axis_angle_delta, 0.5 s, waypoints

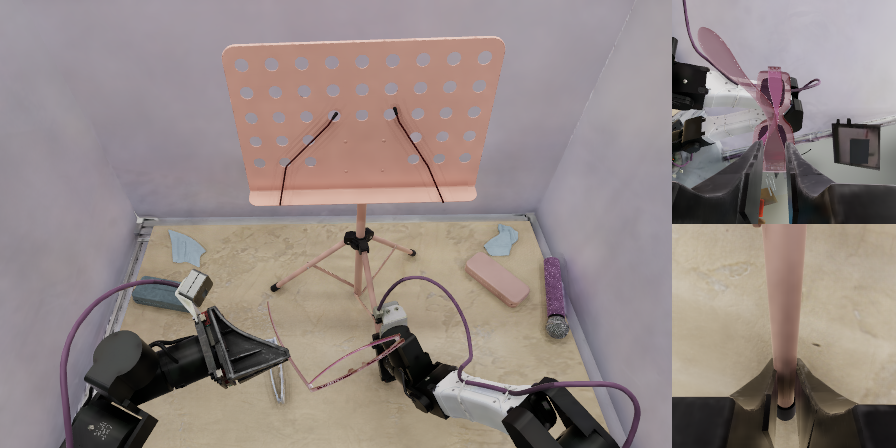R 311 -103 49, 71 27 -65, 32 -95 -4, 12. L 150 80 426, 39 -92 5, -25 -5 97, 15. Camera -126 2 1017, 65 0 -76, -1 -100 -1

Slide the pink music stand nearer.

right position: -2.6 -2.7 0.5; rotation: -0.80 -0.16 0.58 2.8; gripper: 0.0
left position: 0.0 0.0 0.1; rotation: 0.14 -0.20 -0.97 0.3; gripper: 0.0
